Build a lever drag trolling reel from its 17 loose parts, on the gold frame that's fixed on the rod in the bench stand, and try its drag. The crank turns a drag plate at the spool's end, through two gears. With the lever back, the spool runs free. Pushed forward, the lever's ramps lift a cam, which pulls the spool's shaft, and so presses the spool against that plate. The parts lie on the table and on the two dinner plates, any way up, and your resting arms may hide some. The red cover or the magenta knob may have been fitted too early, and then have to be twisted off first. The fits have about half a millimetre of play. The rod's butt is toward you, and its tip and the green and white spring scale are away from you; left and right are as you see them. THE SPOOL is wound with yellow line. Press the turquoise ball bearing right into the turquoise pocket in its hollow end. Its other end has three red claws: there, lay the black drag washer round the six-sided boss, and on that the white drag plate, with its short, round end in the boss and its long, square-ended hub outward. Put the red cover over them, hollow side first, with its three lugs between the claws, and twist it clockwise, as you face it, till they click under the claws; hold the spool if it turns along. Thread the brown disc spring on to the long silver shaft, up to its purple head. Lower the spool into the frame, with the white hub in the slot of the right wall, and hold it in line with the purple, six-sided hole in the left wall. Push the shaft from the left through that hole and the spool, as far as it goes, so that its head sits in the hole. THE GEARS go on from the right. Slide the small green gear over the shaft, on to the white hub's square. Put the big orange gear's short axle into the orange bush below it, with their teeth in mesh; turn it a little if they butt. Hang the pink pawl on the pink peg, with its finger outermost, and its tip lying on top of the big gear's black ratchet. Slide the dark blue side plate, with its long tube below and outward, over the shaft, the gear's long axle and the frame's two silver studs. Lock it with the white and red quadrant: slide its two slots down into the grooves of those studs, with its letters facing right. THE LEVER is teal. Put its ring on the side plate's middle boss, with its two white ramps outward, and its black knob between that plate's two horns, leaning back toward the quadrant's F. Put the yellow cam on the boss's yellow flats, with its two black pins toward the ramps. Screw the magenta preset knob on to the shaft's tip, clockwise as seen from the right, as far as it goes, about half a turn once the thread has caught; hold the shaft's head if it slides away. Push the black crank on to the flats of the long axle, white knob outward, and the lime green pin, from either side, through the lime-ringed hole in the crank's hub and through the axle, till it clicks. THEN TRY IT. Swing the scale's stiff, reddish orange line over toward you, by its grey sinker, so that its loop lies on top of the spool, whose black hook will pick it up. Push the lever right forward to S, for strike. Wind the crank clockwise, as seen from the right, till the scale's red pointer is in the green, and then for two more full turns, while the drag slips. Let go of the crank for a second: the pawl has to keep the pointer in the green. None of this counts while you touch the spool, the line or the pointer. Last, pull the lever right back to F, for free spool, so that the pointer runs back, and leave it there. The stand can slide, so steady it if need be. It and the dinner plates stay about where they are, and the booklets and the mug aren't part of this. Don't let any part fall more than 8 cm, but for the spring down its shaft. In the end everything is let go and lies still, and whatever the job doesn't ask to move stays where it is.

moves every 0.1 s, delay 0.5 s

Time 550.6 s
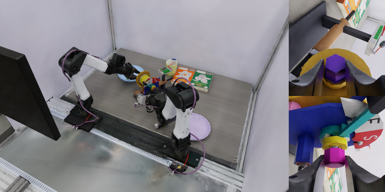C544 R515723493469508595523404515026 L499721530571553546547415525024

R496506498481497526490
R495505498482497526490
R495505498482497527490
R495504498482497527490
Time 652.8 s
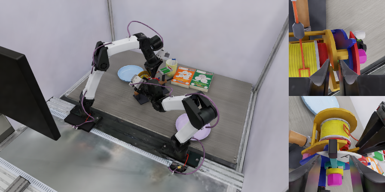C544 R500707489460515590560430538038 L521711504540591503551481416008

R500500500 L501500499
R499500501 L501501498
R499500502 L501501498
R498500502 L502502497
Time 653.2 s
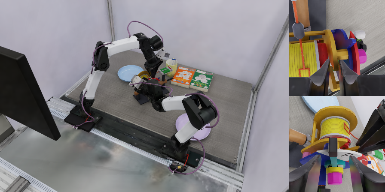C544 R500707489461515591560430538038 L521711504540592503550481416008

R498500503 L500505497500500502494
R497500503 L498508497499500503494
R497499504 L496512497499500505494
R496497504 L495515496499500506494
R496496504 L493518496498500507494
R497494504 L491522496498500509494
R497492504 L490525496498500510494
R497491503503499501500 L488528496498500512494
R497491503503499501500 L488531497498500512494
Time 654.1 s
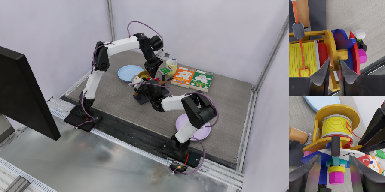C544 R500709490461517591560430539038 L521711504540592503550481416008

R497492503503500501500 L487533497498500513494
R498494503 L486534496497500514494
R499497502 L485537496497500515494
R500498500 L483540496497500516494
L483541496497500517494
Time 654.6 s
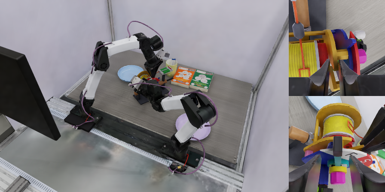C544 R500709490461517591560430539038 L521711504540592503550481416008

L483541496497500517494
L483541496497500517494
L483541496497500517494
L483541496497500517494
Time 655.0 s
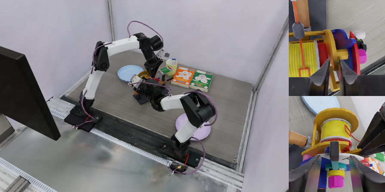C544 R499707491461515591560430538038 L521711504540592503550481416008

L483540496497500517494
L483540496497500516494
L483540496497500516494
L483540496497499516494
R500500501500499500490 L481542497497500517494
R499500502500499500490 L480543497497500518494
R498500502500499500493 L479544498496500519494
R498500503 L477546498496500520494
